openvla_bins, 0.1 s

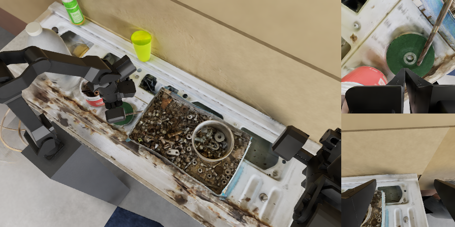R 320 75 541, 47 -33 82, 80 55 -24, 86. L -201 -35 941, 0 34 94, 25 91 -33, 0. Camera 914, 0 -41 -91

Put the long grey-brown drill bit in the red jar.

128 128 128 128 128 128 254 132 133 128 131 137 124 0
